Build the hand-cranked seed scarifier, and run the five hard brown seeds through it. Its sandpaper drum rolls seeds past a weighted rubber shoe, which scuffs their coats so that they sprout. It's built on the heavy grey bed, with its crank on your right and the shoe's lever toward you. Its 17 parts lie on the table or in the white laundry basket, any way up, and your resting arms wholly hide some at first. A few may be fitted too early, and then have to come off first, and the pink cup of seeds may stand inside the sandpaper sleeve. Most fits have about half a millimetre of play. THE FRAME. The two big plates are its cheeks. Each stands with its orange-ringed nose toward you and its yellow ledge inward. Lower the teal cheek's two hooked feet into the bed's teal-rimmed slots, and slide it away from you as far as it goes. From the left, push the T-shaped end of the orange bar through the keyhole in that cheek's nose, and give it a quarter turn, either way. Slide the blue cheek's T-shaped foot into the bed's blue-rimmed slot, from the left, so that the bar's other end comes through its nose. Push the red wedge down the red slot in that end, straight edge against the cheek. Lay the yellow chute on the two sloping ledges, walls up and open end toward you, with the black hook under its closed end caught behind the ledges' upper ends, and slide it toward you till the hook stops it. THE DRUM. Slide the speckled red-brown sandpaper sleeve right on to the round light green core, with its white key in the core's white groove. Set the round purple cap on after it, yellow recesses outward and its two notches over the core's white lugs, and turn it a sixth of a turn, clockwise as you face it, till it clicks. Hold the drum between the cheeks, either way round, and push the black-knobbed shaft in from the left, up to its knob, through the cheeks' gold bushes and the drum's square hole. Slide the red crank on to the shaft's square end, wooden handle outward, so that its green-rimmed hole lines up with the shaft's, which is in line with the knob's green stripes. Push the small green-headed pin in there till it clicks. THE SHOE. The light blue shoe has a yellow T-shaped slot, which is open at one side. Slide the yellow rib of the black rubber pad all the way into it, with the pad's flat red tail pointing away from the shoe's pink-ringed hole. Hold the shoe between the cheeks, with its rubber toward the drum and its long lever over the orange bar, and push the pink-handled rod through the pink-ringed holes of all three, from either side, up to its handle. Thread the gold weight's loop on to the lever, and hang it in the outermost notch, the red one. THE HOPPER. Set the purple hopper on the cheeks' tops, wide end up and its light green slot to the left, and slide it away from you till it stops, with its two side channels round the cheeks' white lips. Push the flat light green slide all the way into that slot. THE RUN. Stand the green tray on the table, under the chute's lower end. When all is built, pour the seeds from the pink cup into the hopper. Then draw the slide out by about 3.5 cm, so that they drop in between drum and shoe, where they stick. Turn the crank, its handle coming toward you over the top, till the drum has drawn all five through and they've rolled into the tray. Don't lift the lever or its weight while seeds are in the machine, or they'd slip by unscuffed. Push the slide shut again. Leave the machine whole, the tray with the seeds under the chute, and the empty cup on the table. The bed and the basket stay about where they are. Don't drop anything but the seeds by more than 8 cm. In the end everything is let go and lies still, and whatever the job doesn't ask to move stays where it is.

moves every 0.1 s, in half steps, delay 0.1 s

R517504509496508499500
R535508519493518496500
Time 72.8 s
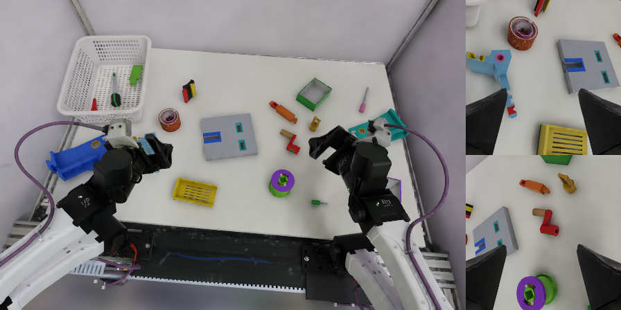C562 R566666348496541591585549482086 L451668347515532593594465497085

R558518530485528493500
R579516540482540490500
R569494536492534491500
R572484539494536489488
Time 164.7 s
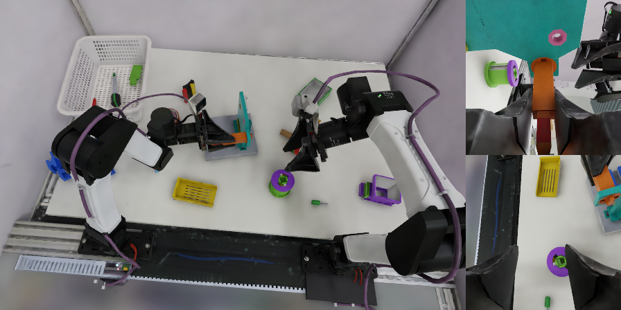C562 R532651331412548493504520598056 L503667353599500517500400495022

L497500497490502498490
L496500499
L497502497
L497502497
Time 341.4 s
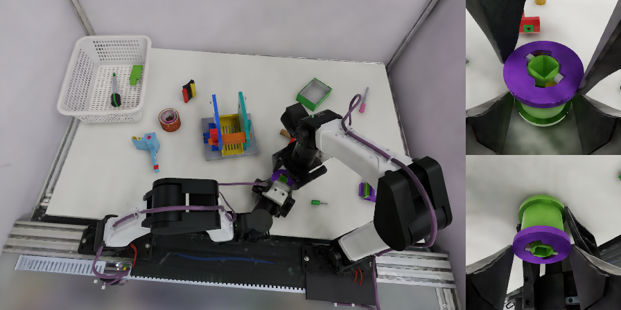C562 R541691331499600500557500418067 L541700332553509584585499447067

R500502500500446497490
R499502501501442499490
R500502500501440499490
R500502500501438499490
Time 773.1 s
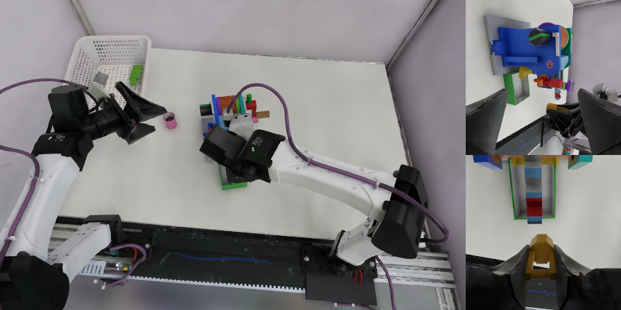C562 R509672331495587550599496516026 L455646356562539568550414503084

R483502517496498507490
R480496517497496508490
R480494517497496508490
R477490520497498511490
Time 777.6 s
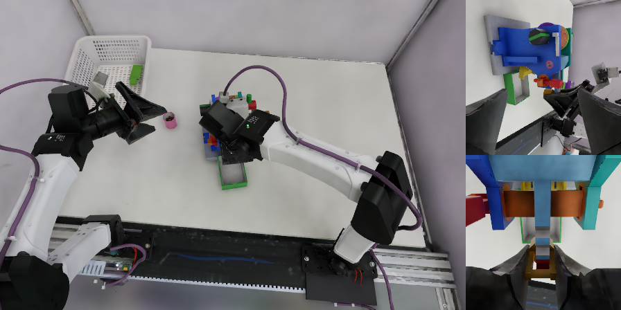C562 R504673342491587549599500517026 L455646356562539568550414503084

R504520496
R504516496
R504516496
R506516494500500497536
R504516496500500497536
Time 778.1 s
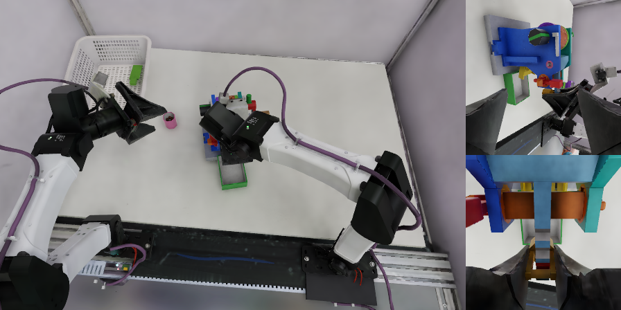C562 R504674342491587549599501517027 L455646356562539568550414503084

R504514496500500497533
R507510496
R509506494
R507504496
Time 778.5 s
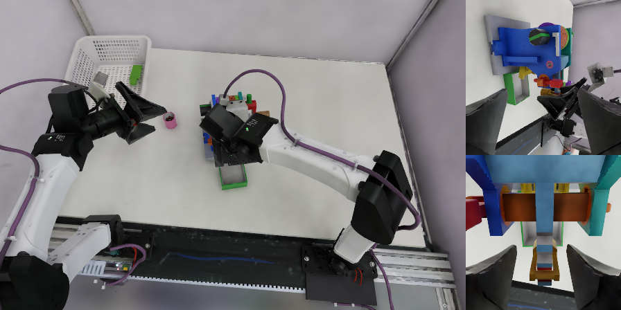C562 R504675342491587549599501517060 L455646356562539568550414503084

R504502496
R504490490
R503478483
R507464476
R507450470
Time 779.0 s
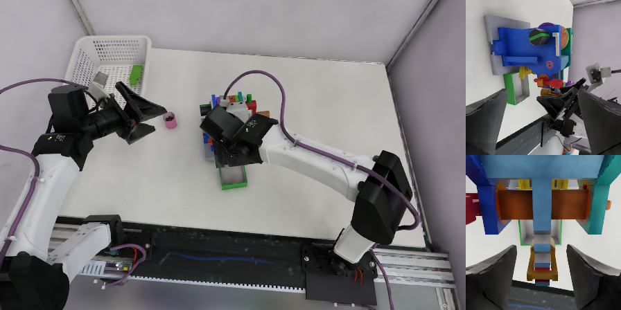C562 R505676341493588547598499518060 L455646356562539568550414503084

R504438473
R504432479504504507500
R504442487504504507500
R506456492504504504500
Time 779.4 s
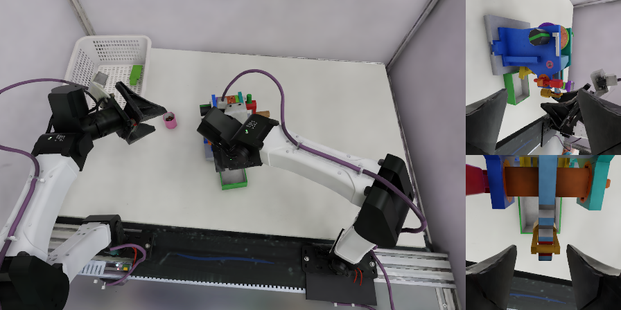C562 R505671337492588547598498519060 L455646356562539568550414503084

R504468496504504504500
R501474499504504504500
R500474500504504504500
R500474500504504504500
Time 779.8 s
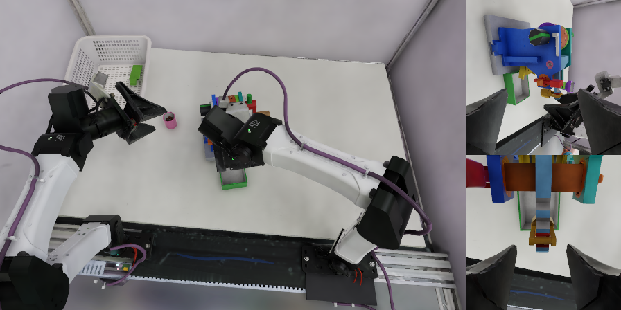C562 R506670337493588547598498519060 L455646356562539568550414503084

R500474500504504504500
R499478501504502504500
R500488500
hold
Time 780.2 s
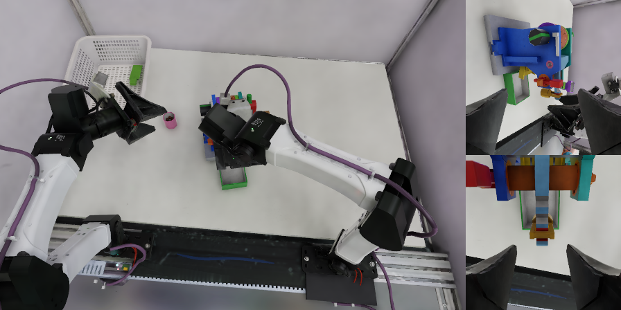C562 R506666337492587549599500517060 L455646356562539568550414503084

R500504500
R499506499
R497504500
R499504501
R499504501
R499504501
R499504501
R499504501
R499504501
R497478486
R496452473
R505426462
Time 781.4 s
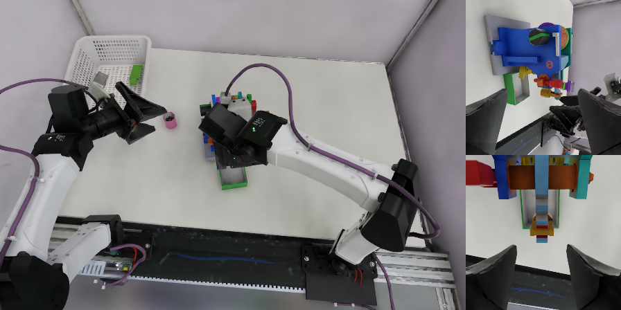C562 R505663335491587549598501518060 L455646356562539568550414503084

R519418456497502497500
R557436472490508493500
R584448488487510490500
R602470504486510491500
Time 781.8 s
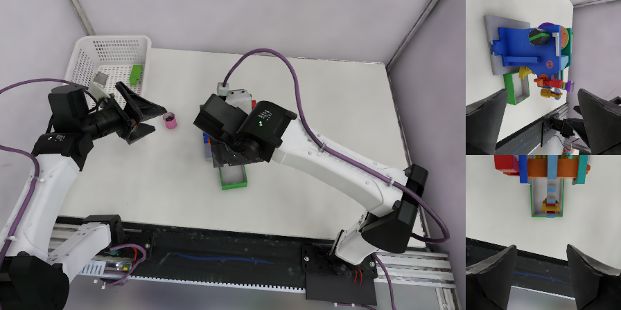C562 R505652332490586549598502518060 L455646356562539568550414503084

R610480515486510494500
R607484515484506498500
R575496502486500497500
R571510498483496497507
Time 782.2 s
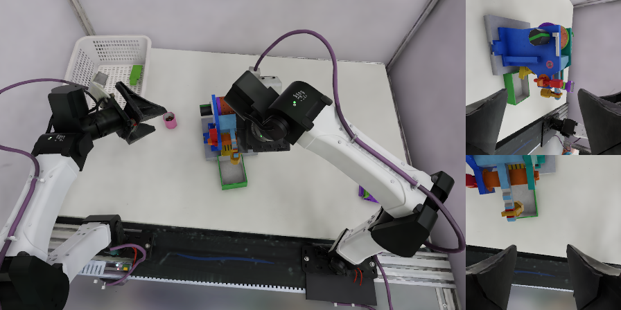C562 R522646337496588547600501507060 L455646356562539568550414503084

R571520498483494497507
R585522504482496498505
R569514502487498501500
R565510498489496506500
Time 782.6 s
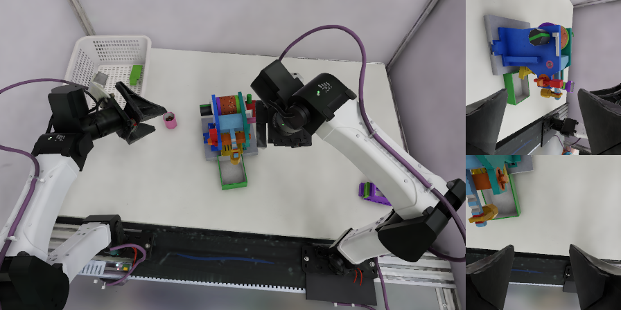C562 R534648340500591542600499503067 L455646356562539568550414503084

R567516494489494506500
R579520498487496507500
R562516501490496507500
R555516496494492508509
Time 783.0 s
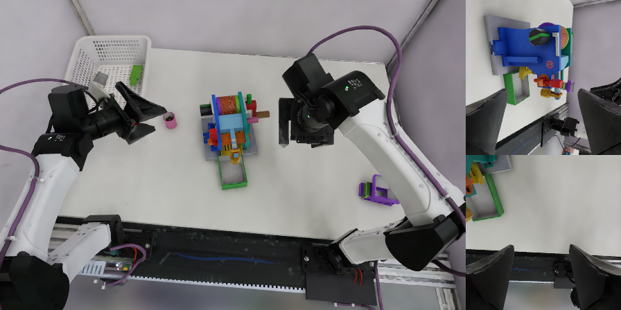C562 R547649341501592538600500499067 L455646356562539568550414503084

R555520493494490511509
R572524494496494513506
R557516498497496511500
R550516493501492513506
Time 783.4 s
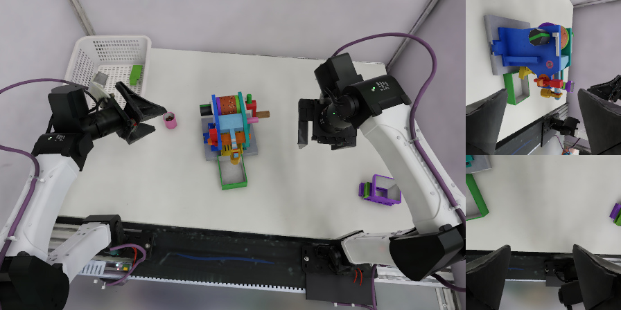C562 R559652340500593536600502495075 L455646356562539568550414503084

R550522491501490513506
R565530486503492514500
R552520491503494511500
R547520488508492511505
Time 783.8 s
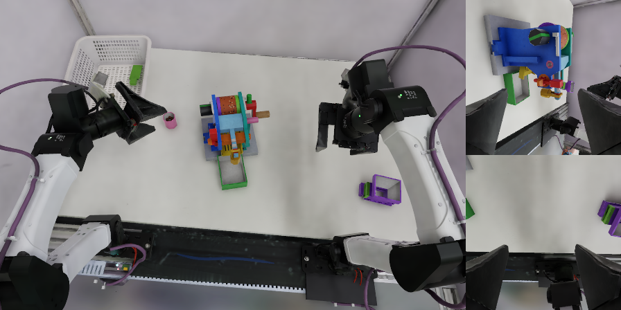C562 R570654338499593536599505491081 L455646356562539568550414503084

R545524486510490513505
R560532478511494514500
R547522485511494511500
R540522486515490510500
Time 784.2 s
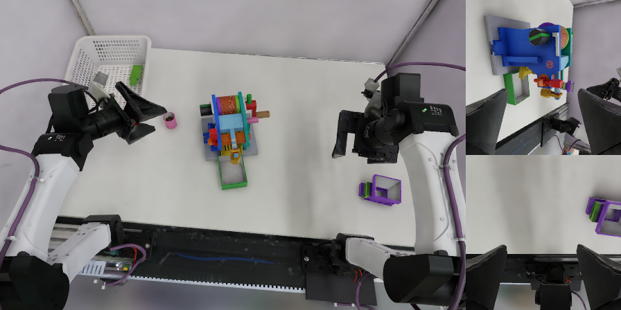C562 R581657334498592538599508486085 L455646356562539568550414503084

R540526483517488509500
R554536475520492509500
R541526482517492506500
R536526482523490503500
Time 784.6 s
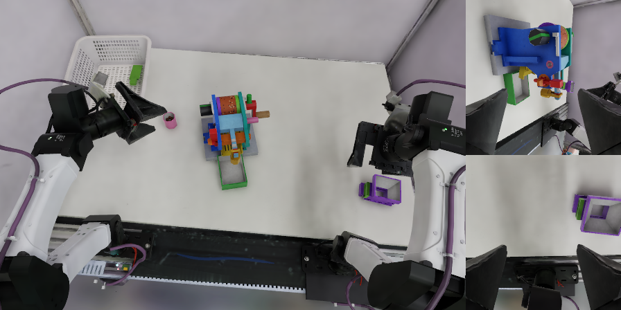C562 R591661328499590543598510482085 L455646356562539568550414503084

R537528481524490502500
R547536471527494502500
R553536465531496495500
R548538469534492489500
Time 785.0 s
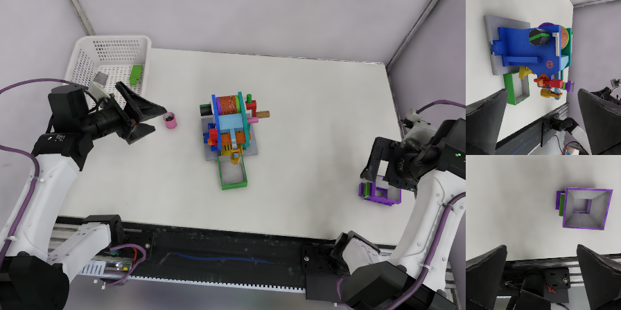C562 R599666322503587550597510478085 L455646356562539568550414503084

R541536474533490488500
R538532476533490482500
R536528482531490480500
R528528486530490479500
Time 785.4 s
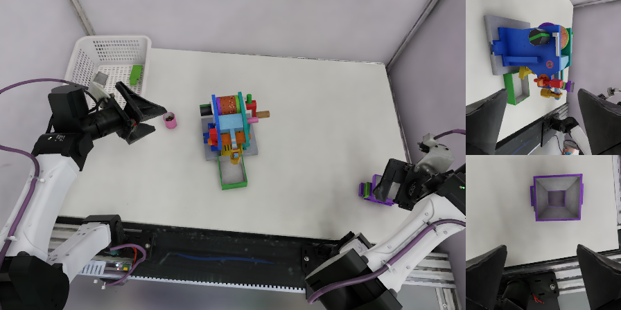C562 R607672313513581558596504472085 L455646356562539568550414503084

R516516502524486485500
R508518520520484489500
R504520533518482493500
R505528534516486496500
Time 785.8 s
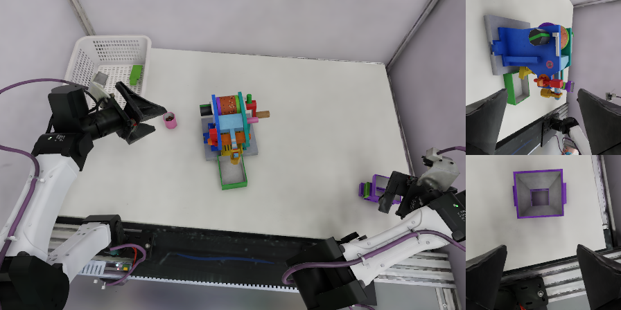C562 R611674311520576562596498472085 L455646356562539568550414503084

R504526533516488496500
R503518531516490496500
R501516530514490497500
R498514530513492502500
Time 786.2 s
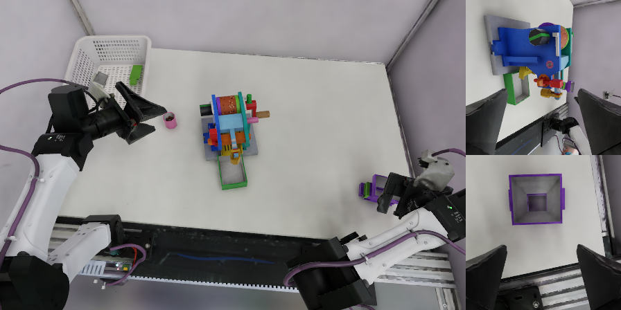C562 R612677313520574564596496474085 L455646356562539568550414503084

R497516531511492503500
R494518531511494503500
R494518525510496504500
R496516518508496506500
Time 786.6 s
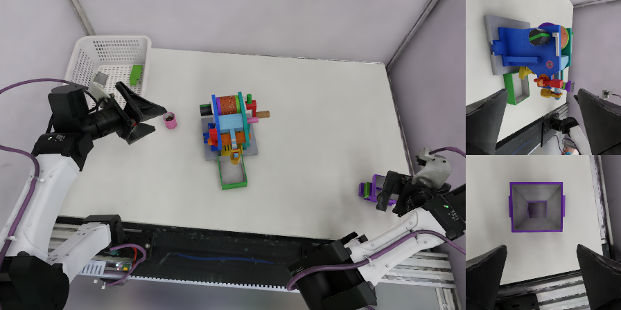C562 R612678316520573566597495476085 L455646356562539568550414503084

R497510514507498504500
R496510513507498504500
R494510511507496504500
R493510510507496504500
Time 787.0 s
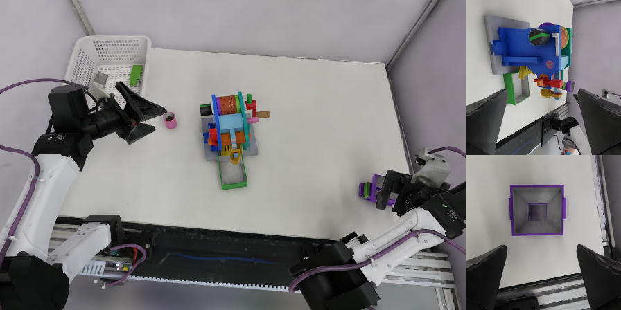C562 R613679316520573566597496475085 L455646356562539568550414503084

R493508510507496504500
R493504510506496503500
R494500508506496503500
R496498507
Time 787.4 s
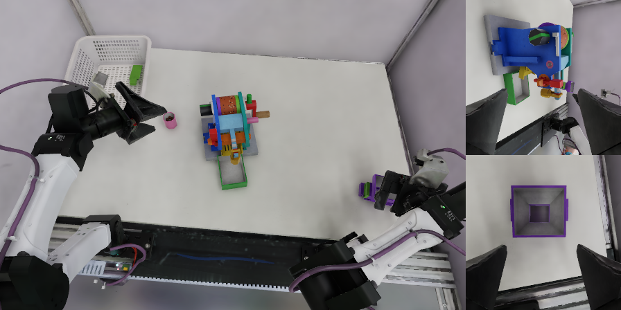C562 R612680317519572567597497476085 L455646356562539568550414503084

R497500503
hold
hold
hold
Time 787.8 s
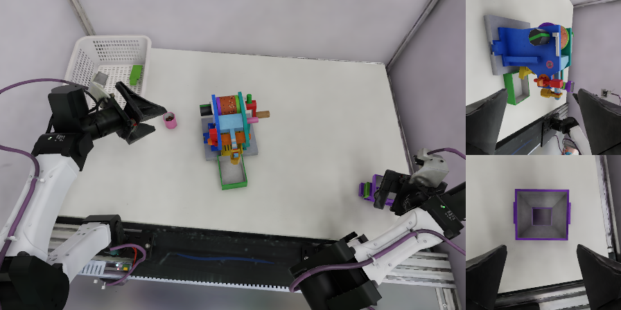C562 R612680318517571569597498478085 L455646356562539568550414503084

hold
R500506503
R501512507
R504516510
R507516510
R510512510
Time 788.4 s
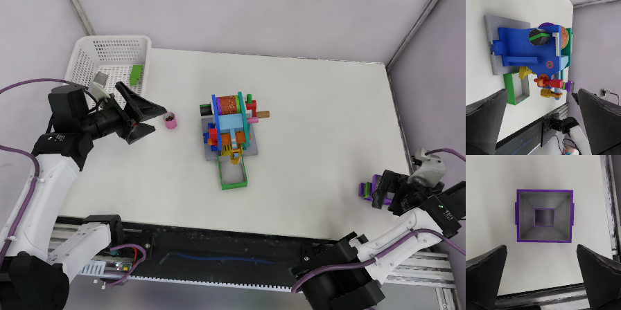C562 R611682319515571569598500478085 L455646356562539568550414503084

R511512509
R511508506499504496500
R513506502497506497500
R513502499496506496500
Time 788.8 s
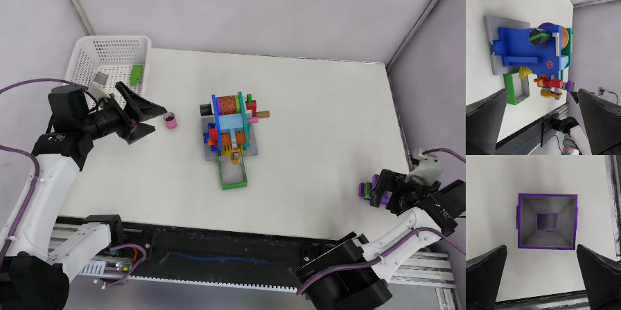C562 R611684320514570570598501479085 L455646356562539568550414503084

R511500497496506496500
R510500496496504496500
R510500496496504496500
R507500496496504496500
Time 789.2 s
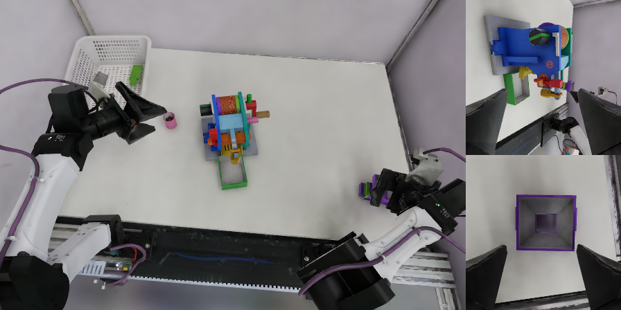C562 R612684320515571569597501478085 L455646356562539568550414503084

R506498497
R504498499
hold
hold
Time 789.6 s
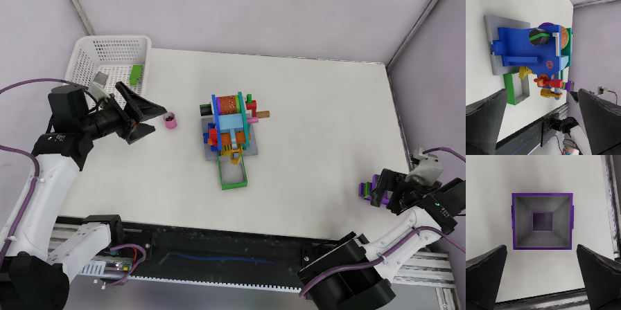C562 R612684320517572567597499476085 L455646356562539568550414503084

hold
hold
R501508510
R503516517
R504524524
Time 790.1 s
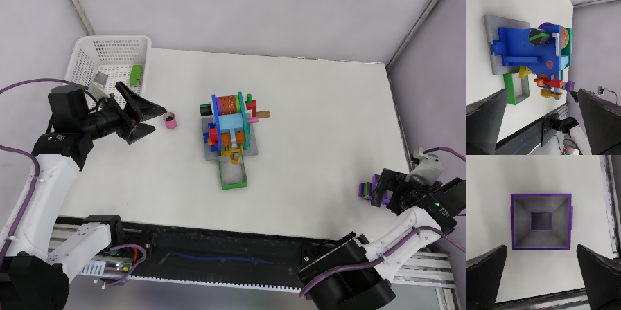C562 R613684321518571568597498477085 L455646356562539568550414503084

R505530526
R510528527
R512524527
R514522526
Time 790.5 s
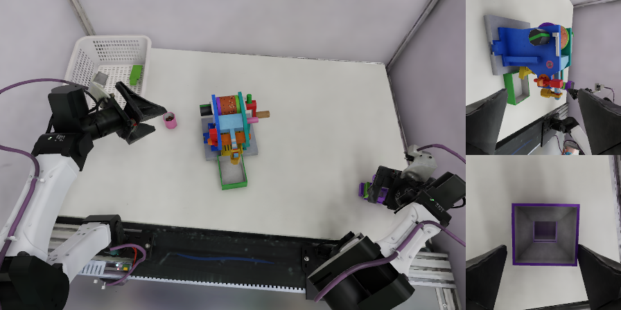C562 R613690325515573567598500478085 L455646356562539568550414503084

R514518523504502496500
R513516521
R511514517
R507508513
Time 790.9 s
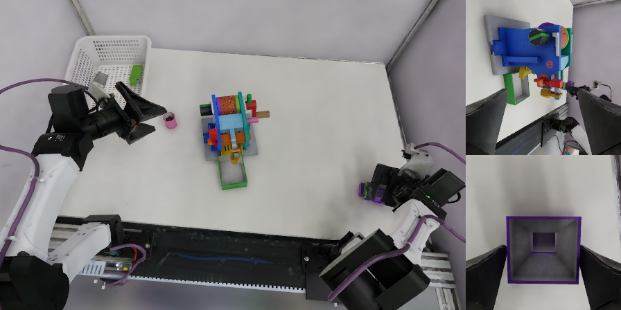C562 R614692328516572567597500477085 L455646356562539568550414503084

R506504506
hold
hold
R499504499
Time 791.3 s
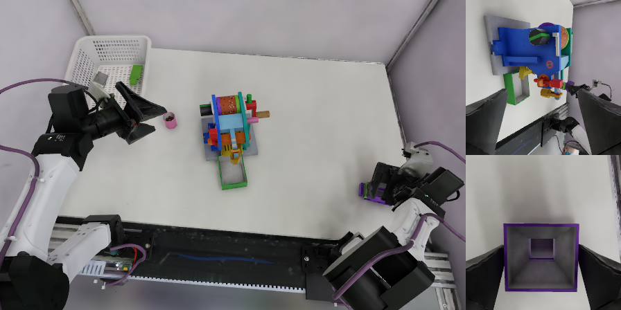C562 R615692329517571568597499477085 L455646356562539568550414503084

R499504499
R499504499
hold
R500502500500500500460
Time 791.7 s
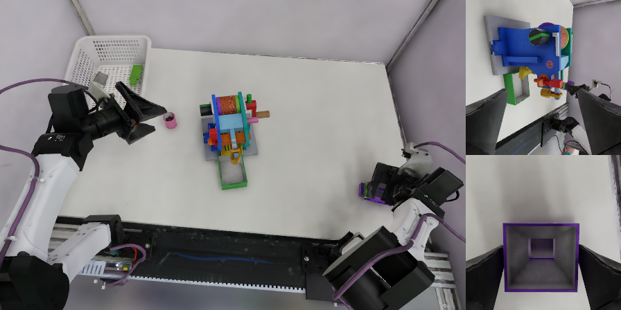C562 R615693329517571568597499477085 L455646356562539568550414503084

R500500500500500500460
R500500500500500500460
R500500500500500500460
R500500500500500500460
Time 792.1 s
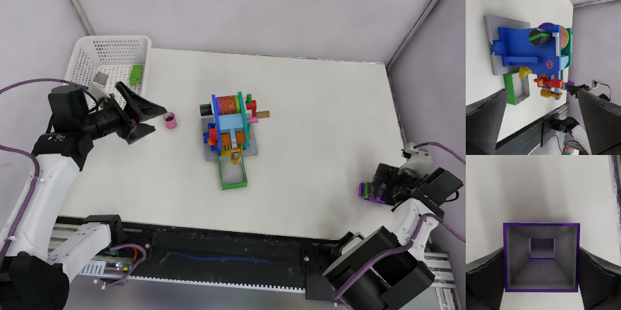C562 R615693329517571568597499477074 L455646356562539568550414503084

R500486500
R500474500
R500452500
R500432500
R501424504
R501428504
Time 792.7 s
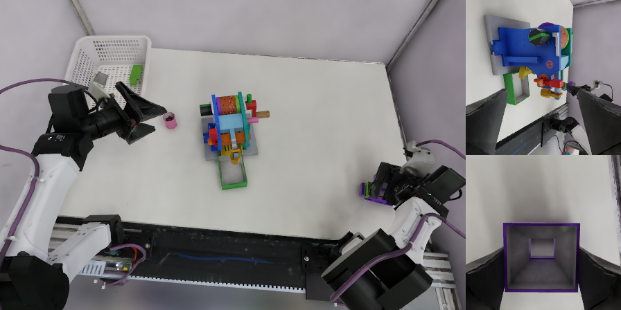C562 R615688328517572567597499476074 L455646356562539568550414503084

R499454501
R497472500
R499478501
R503476503
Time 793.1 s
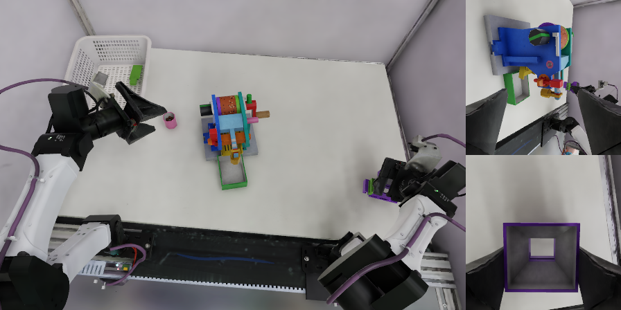C562 R614685328516573567597500477074 L455646356562539568550414503084

R504474504
R506472506
R507474507504500496490
R503482506
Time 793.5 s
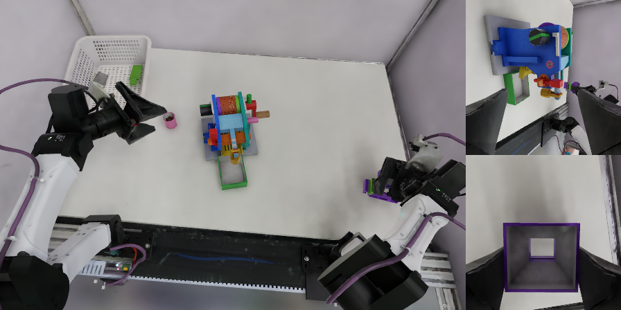C562 R614683328517572567597499477074 L455646356562539568550414503084

R500494503
hold
hold
hold
